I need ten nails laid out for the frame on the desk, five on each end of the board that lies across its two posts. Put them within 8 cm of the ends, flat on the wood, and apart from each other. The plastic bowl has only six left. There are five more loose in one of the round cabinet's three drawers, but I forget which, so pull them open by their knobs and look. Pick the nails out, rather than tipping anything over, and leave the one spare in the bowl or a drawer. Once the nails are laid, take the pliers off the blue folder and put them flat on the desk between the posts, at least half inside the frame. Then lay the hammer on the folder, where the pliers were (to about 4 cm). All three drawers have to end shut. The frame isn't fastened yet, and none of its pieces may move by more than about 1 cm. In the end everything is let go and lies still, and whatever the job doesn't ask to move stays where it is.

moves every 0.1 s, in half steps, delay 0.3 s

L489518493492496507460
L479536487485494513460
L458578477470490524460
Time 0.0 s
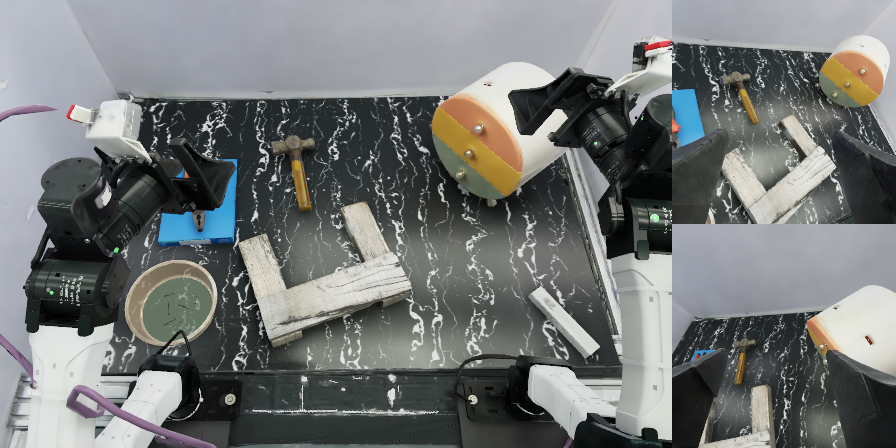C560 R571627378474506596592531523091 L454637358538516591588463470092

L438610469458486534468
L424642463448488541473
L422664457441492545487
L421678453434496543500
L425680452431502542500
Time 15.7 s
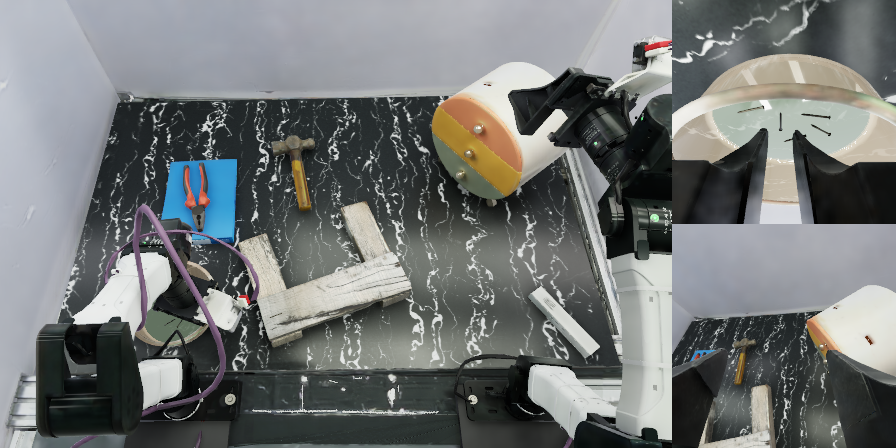C560 R571627378474506596592531523091 L426734337503600501465502406022

hold
hold
hold
hold
L502500506
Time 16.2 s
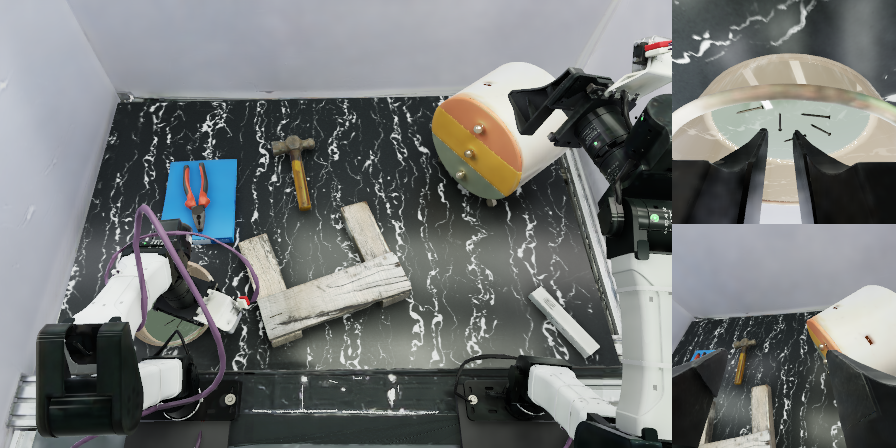C560 R571627378474506596592531523091 L425735337503600501464502407022

L502500512
L502500512
L501500510
L503496510
L503496510
L503496510
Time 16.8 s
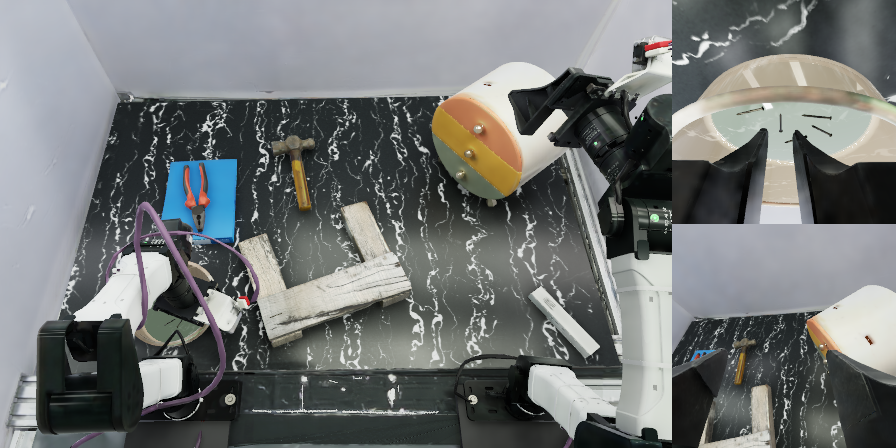C560 R571627378474506596592531523091 L425735337502600501464501407022

L501496510
L500496508
L500494508
L500494508
L500494508
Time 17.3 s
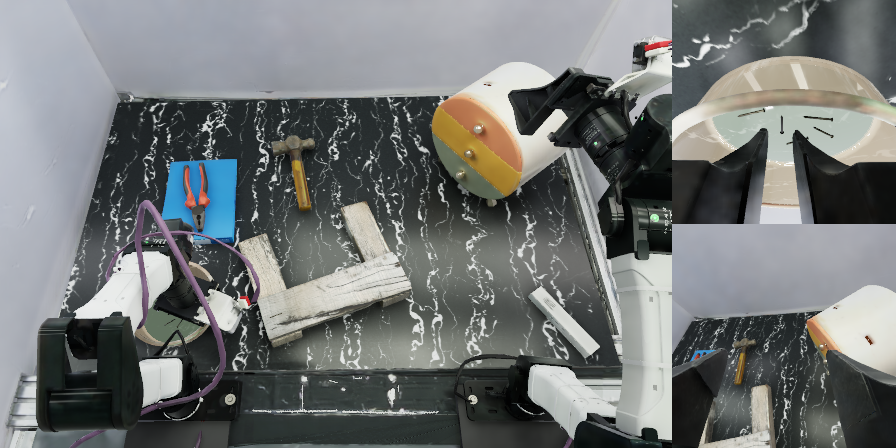C560 R571627378474506596592531523091 L425736337502600500464501407022

L499496504
hold
hold
hold
hold
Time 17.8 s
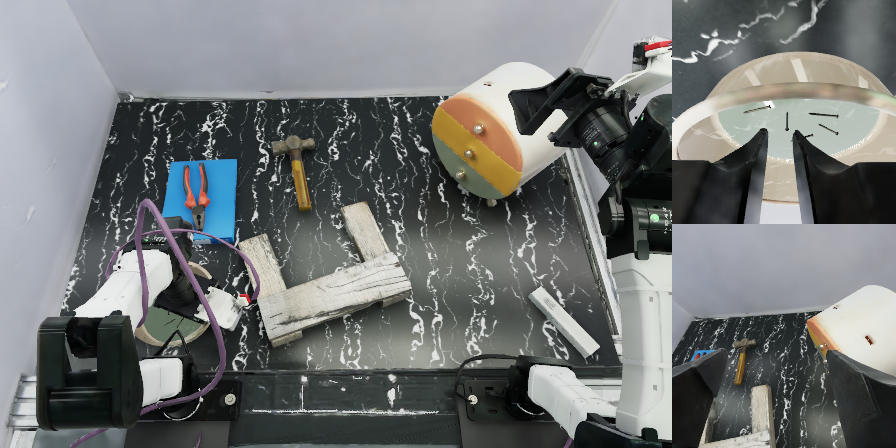C560 R571627378474506596592531523091 L425735338502600502463502407022

L500510492491500499500
L500522485485500498500
L499526482481500500500
L501526483483500499500
L500516487489500499500
L500516485491500499500
L499516484493500498500
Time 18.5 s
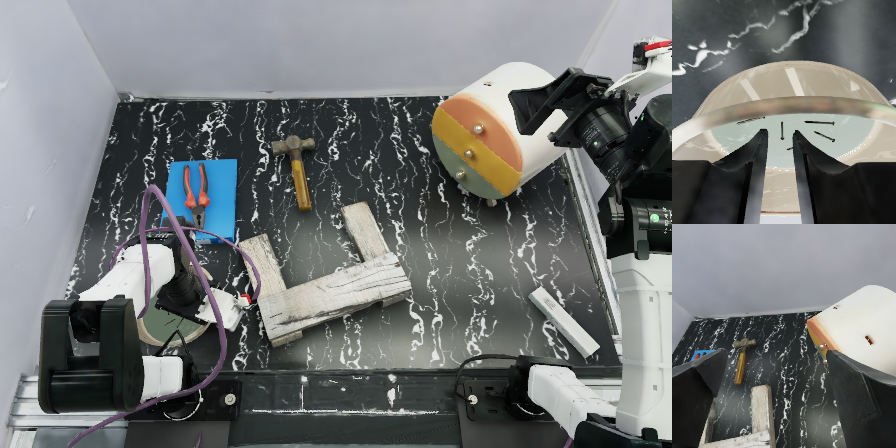C560 R571627378474506596592531523091 L425737337502600495463496407022

L500516485494500500500
L502516485494500500478
L502516485494500500478
L499516482491500499488
L502514479491500499500
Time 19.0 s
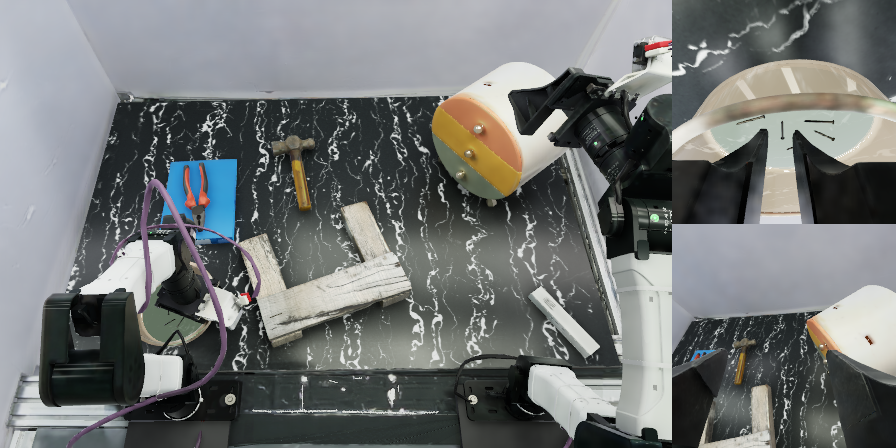C560 R571627378474506596592531523091 L425737338503600494463495407017

L502514479491500499500
L502514479491500499500
L500498485498500499500
L499480490504500499500
L499454490
L498428492
L499416490
